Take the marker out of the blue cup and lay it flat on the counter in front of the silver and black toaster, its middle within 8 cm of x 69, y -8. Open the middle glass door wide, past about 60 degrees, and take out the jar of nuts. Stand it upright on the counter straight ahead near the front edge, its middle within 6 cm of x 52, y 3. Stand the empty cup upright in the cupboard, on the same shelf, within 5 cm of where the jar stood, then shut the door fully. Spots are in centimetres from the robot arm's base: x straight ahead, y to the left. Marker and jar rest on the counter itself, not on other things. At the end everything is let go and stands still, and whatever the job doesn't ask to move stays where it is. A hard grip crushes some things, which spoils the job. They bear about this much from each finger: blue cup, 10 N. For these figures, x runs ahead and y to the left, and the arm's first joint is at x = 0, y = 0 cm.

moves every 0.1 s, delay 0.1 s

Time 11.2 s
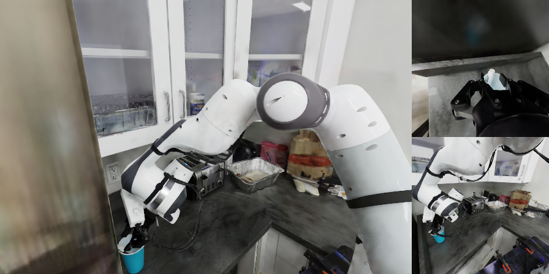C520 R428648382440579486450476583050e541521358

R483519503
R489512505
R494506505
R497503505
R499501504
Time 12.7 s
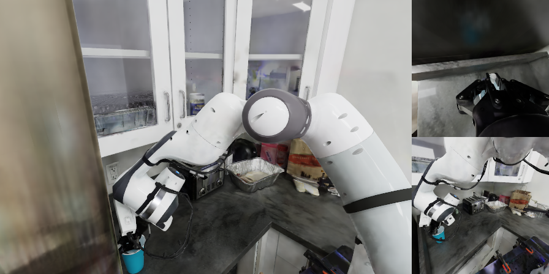C520 R424653383440579487450476583021e536526358

R500500500500500500479
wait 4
R500495499
R499490498
R498475497
R498460495
R499441492
R501428487
R506424484
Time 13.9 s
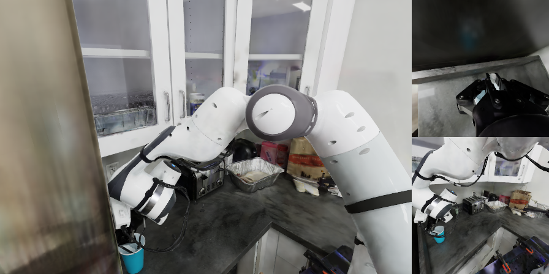C520 R419641383439579489451473583021e538522354

R511425483
R515442484497499498490
R517458487497499498490
R518478490498499498490
R518492492498499497490
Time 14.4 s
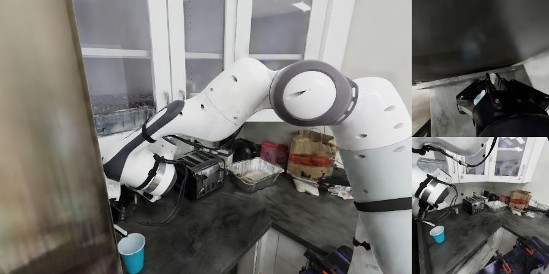C520 R417620380438578489451473583021e545512347

R516499493498498497490
R514500493498498498490
R512498494498498498490
R511497494498498498490
R510496495
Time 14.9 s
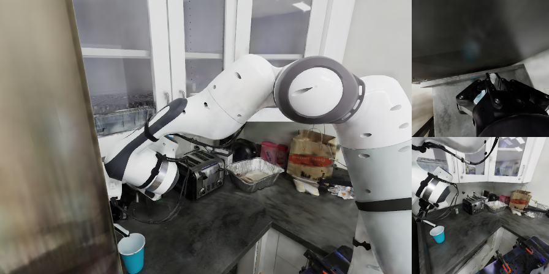C520 R419620379439579488450474583021e546511346

R508496496
R505497497
R502499498
hold
R499502501
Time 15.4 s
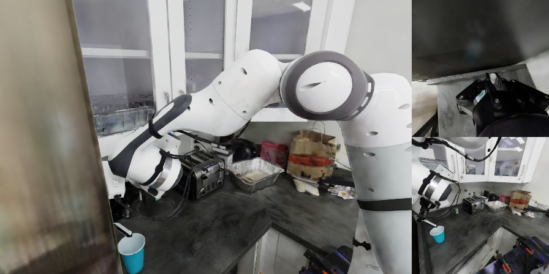C520 R422619378440579487449476583021e548509345

R498502501
R498501501
R498501501
R498501501
R498501501
R498501501
R498501501
R503502504502500500490
R508503507504499500490
R521505514509497498490
R533507521513495497490
R533505520514495497490
R539503521515494497490
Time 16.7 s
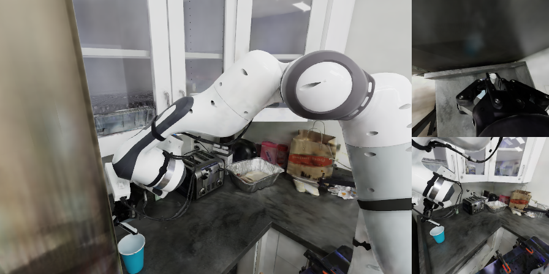C520 R427622383443582491446472579021e549509345

R542502521516492496490
R547502522517491495490
R538500517513493496490
R539500517513493496490
R541500519514492495490
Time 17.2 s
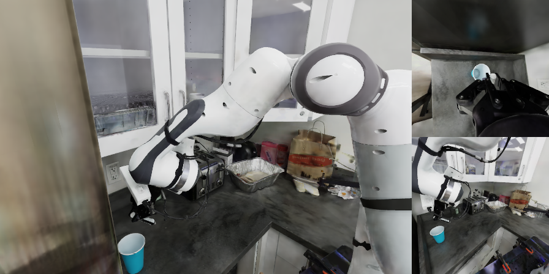C520 R439624390448585498439465571021e553506344

R545502522515490494490
R538500517512492495490
R538500517512491495490
R539500518512490494490
R543501521513489493490
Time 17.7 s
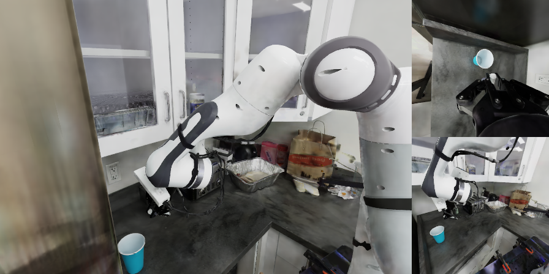C520 R452627398455589505431462561021e557504344

R536499517511491494490
R536499516510491494490
R537500516510490494490
R541501519510489493490
R533500515508490495490
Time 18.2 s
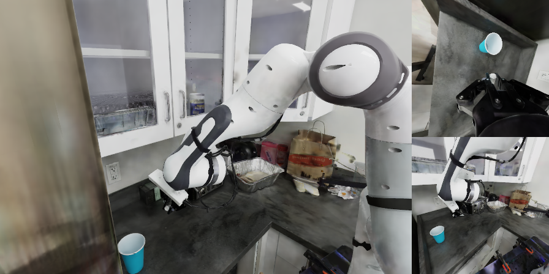C520 R467630407464593511421464549021e561502344

R533501516508490495490
R533503518508489494490
R537505522508488493490
R529503517507490496490
R528505519507490496490
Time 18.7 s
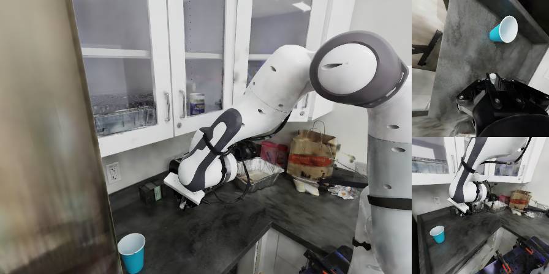C520 R479633414472595515413468539021e563501345

R529508522507489496490
R532511527508489495490
R524509523507491497490
R523513525508491497490
R522517527509491497490
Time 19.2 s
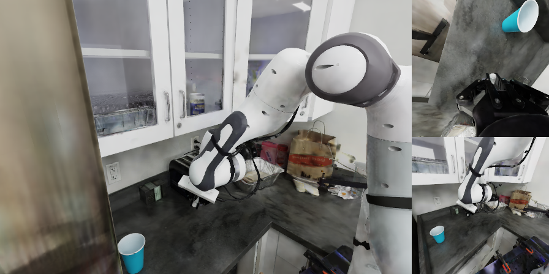C520 R489637421476595517409472530021e564502348

R525522531510490496490
R519518526508492496490
R518521528508492496490
R517522530509492496490
R518525535510492496490
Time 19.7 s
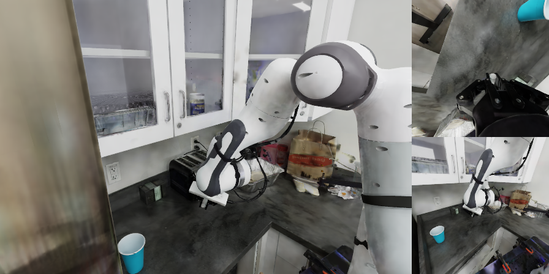C520 R498644430480595523406475522021e560505352

R514521530509493497490
R513523532509493496490
R513525535510492495490
R515528539510492494490
R511523534509493495490
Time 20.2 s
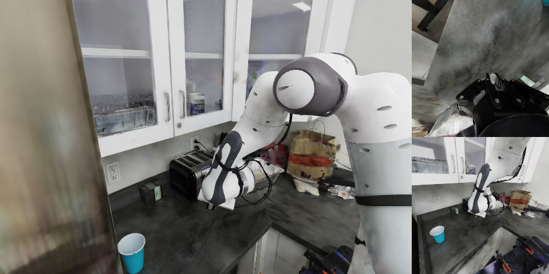C520 R506653438484594530404479515021e555510358

R512525535508493495490
R513526537509493494490
R516528540509492493490
R513523534508493494490
R513525534508493493490
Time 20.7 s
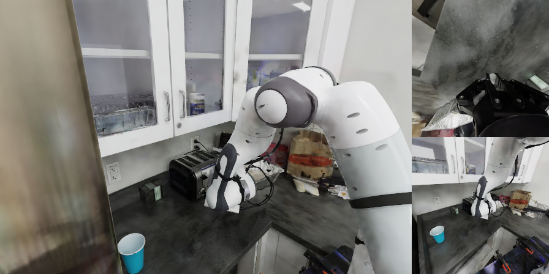C520 R513663448490593535402485510021e549518365

R513527535508493492490
R515530538508492490490
R509524531507493492490
R508528530506493493490
R507532529506493493490
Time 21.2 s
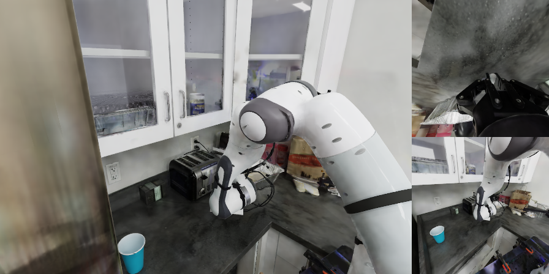C520 R519672457497592540400494507021e542528369

R506527525505493494490
R503526521505494495490
R500524517504494496490
R497518513504495498490
R496513510504495499490
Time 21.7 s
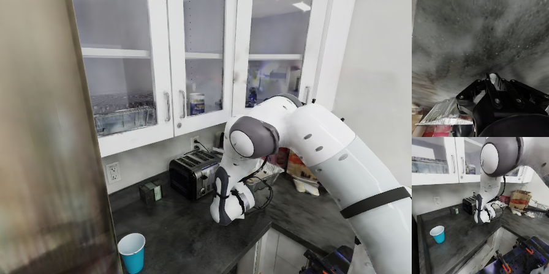C520 R522680462501591541400499504021e538536372

R496508508503496499490
R496504507503496500490
R496502506502496500490
R497502505502496500490
R497502505502496500522
